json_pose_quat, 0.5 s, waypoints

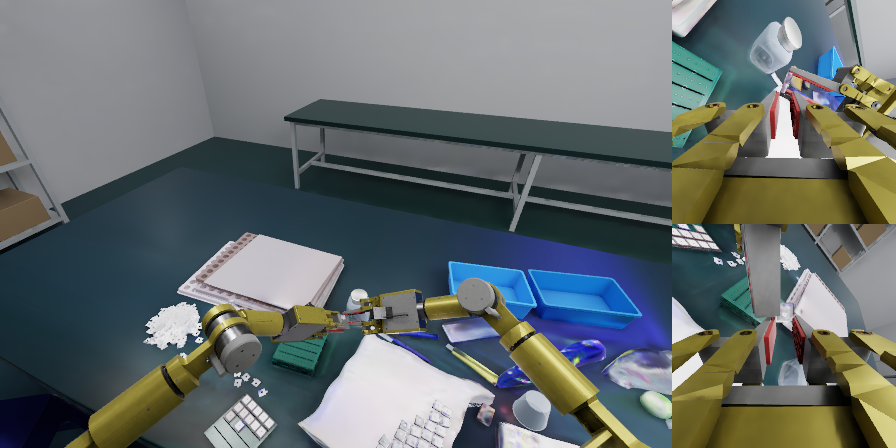R 622 -37 137, 33 78 -53, 82 4 57, 19. L 594 -13 141, 47 -62 -62, 0 -71 71, 12. Base. Camera 55 2 809, 83 0 -55, 0 -100 0
{"right": {"position": [0.622, -0.037, 0.137], "rotation": [0.107, -0.507, -0.712, -0.474], "gripper": 0.019}, "left": {"position": [0.594, -0.013, 0.141], "rotation": [0.371, 0.896, 0.091, 0.226], "gripper": 0.012}, "base": [0.000, 0.000, 0.000]}

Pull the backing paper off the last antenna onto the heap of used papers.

{"right": {"position": [0.621, -0.037, 0.137], "gripper": 0.005}, "left": {"position": [0.593, -0.015, 0.141], "rotation": [0.372, 0.896, 0.091, 0.226], "gripper": 0.014}}
